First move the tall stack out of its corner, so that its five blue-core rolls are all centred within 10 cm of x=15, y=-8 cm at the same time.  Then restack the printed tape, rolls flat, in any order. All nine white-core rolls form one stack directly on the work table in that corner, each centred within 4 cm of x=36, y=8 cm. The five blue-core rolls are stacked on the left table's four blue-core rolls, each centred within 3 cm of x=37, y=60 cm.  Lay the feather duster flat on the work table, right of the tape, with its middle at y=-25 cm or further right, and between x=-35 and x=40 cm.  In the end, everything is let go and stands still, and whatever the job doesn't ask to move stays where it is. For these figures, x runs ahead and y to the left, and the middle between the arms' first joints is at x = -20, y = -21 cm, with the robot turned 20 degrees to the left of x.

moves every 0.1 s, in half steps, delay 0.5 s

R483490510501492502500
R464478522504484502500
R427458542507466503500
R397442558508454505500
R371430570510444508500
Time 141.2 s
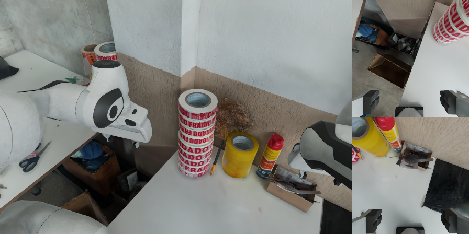C541 R603641342500600501597500474077e572555231 L457642378499600499596501473079e424556269

R361424576508440509500
R361424579508438509500
R363426582506436510500
R362428585505436509500
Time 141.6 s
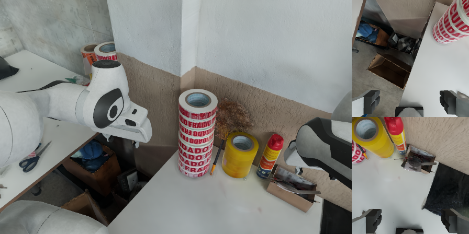C541 R594635348500600505599501489077e575554231 L457642378499600499596501473079e424556269

R363430587505436509500
R361434590505434509500
R358440594504434510500
R355454601504432510500
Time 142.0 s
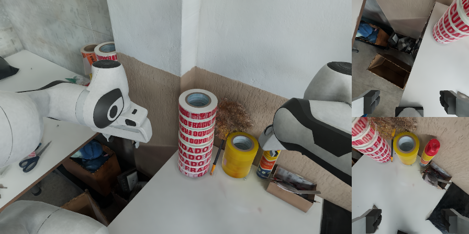C541 R574622359495599512598503520077e579553235 L457642378499600499596501473079e424556269

R354468606505432509500
R354488614505430509500
R354504621505430509500
R360522624508434509500
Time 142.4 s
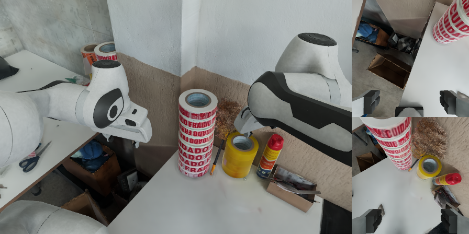C541 R556612369489598515588503547077e580551244 L457642378499600499596501473079e424556269

R366534625508438509500
R391534605505450509500
R413530587505460509500
R444516558504476507500
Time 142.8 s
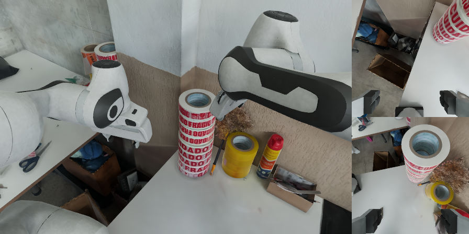C541 R536607382482597514567502574077e578549260 L457642378499600499596501473079e424556269

R467506534501486506500
R481498519501492506500
R486496508501494506500
R489498505500496504500
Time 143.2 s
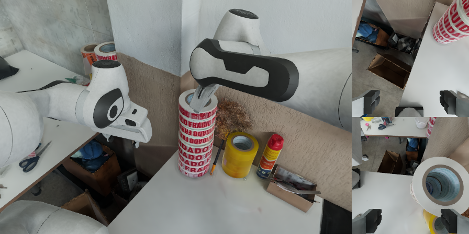C541 R520612397476596511545500590077e574550277 L457642378499600499596501473079e424556269

R489500502
R490502504
R492502502
R495502503
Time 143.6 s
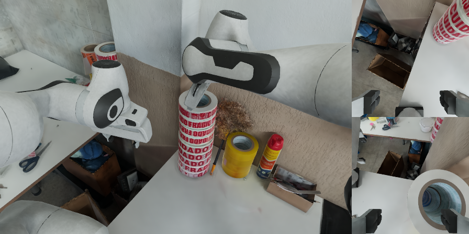C541 R517613401475596511540500592077e572552283 L457642378499600499596501473079e424556269

hold
hold
hold
hold
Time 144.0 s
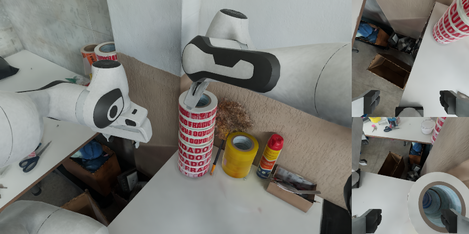C541 R516613401473596511539500592077e572552284 L457642378499600499596501473079e424556269

hold
R501524506
R501548516
R501578516
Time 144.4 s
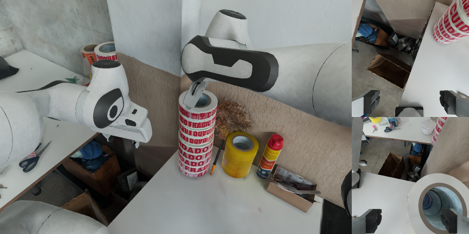C541 R516614402473596511539501592077e572553285 L457642378499600499596501473079e424556269

R501600513
R503602505
R503592498
R505552492
R505514490
R505494490503500501460
R505488490503500501460
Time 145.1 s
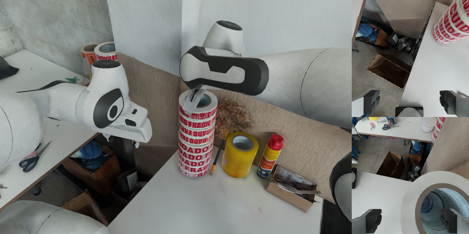C541 R515625405473596510539501592077e571554289 L457642378499600499596501473079e424556269

R505490490503500501460
R505494490503500501460
R505496490503500501467
R505496490503500501467
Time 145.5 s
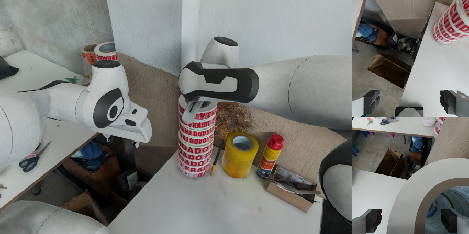C541 R515631405473596510539502592050e570555291 L457642378499600499596501473079e424556269

R505496490503500501467
R504476488
R504454488
R497444476500490500490
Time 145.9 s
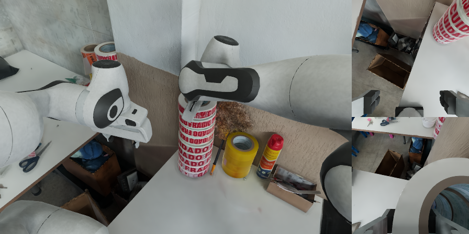C541 R515631405473596510539501592033e570554291 L457642378499600499596501473079e424556269

R489440462500480500490
R484448439499464498490
R483456426499452498490
R511470415499450498490
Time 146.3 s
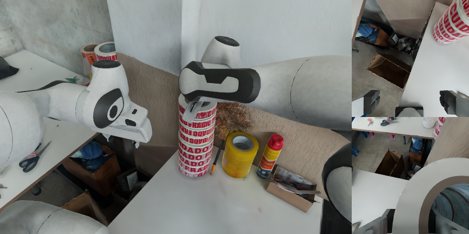C541 R515629404473596511538500592033e571554289 L457642378499600499596501473079e424556269

R543480413500452500490
R589488405500452500490
R626492399500452500490
R647502395500448500490
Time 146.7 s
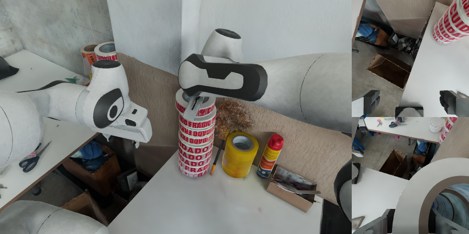C541 R513623398471596507524500597033e572552284 L457642378499600499596501473079e424556269

R652512392500446500490
R641540394501450502490
R629564400501456502490
R613594412501460502490
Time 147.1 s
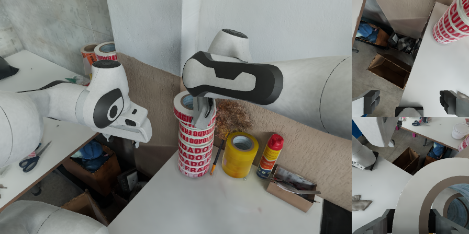C541 R520623386471596498498501600033e575550275 L457642378499600499596501473079e424556269

R602612421502464499490
R596624434504466500490
R593628441503466498490
R593628445505466497490
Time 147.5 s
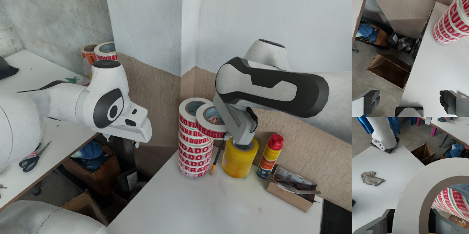C541 R542628372472596491473501596033e579548263 L457642378499600499596501473079e424556269

R596626450504464495490
R597628455504464495490
R598632456502464496490
R599634458501464494490
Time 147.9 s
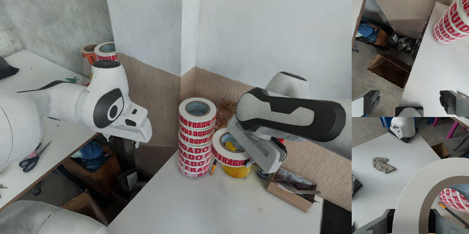C541 R556648360472595485456501590033e582548259 L457642378499600499596501473079e424556269

R599636458501462494490
R597638459501462494490
R598640461499462494490
R584632469499466494490
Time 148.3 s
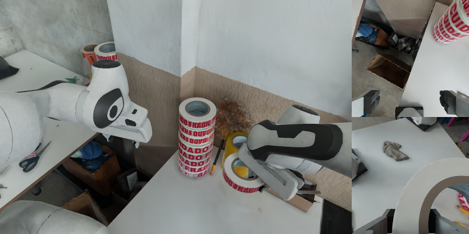C541 R569668350474595482442499581033e583549263 L457642378499600499596501473079e424556269

R572626479498470497490
R548608494498480497490
R531594504497488499490
R518570515497494499490
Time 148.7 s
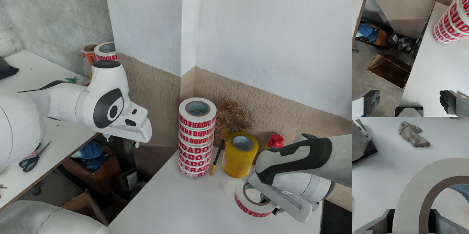C541 R582688342478595480428499570033e583550275 L457642378499600499596501473079e424556269

R509552525
R506534529
R503520528
R502512527
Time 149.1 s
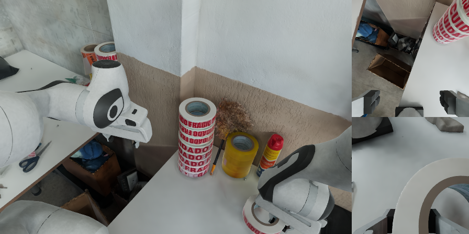C541 R590704335482596477421500562033e583554291 L457642378499600499596501473079e424556269

R501506525
R501506525
R502506522
R503506520
